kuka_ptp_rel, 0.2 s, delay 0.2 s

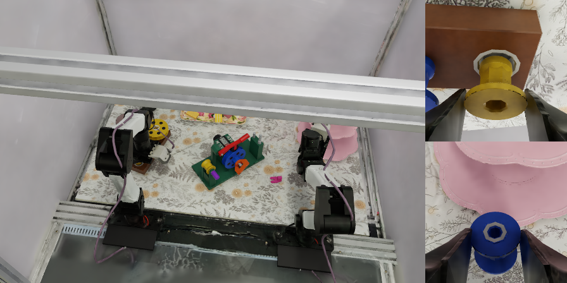R joints 7 62 25 13 24 9, 330 -328 137, 88 -30 -37, -32 -95 2, 39. L joints 0 85 52 -58 0 103, 239 348 64, 0 2 -100, -98 20 1, 46. Camera -585 -59 1262, 62 8 -78, 13 -99 0

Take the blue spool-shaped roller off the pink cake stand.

R: PTP_REL {A1 0.08, A2 -0.58, A3 1.68, A4 -3.73, A5 -1.28, A6 0.41}
R: GRIP(0.0)
L: PTP_REL {A1 -0.09, A2 -0.06, A3 -0.30, A4 0.25, A5 -0.01, A6 -0.09}
L: GRIP(0.0)
